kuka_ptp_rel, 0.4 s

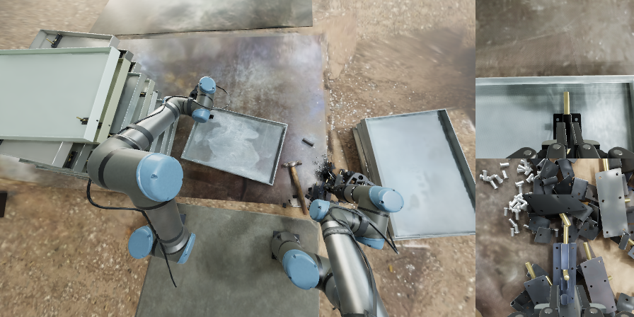R joints -101 -84 -141 -42 91 13, 323 -523 73, 9 -2 -100, -40 -92 -2, 17. L joints -94 -134 -79 -55 109 -84, 726 240 39, 7 35 -93, 98 -17 1, 8. Camera 281 -87 836, 20 9 -98, 12 -99 -6

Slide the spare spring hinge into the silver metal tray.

R: PTP_REL {A1 -0.04, A2 -0.07, A3 0.00, A4 0.05, A5 0.02, A6 0.00}
R: GRIP(17.0)
L: PTP_REL {A1 0.04, A2 -0.24, A3 -0.09, A4 0.38, A5 0.00, A6 0.04}
L: GRIP(0.0)
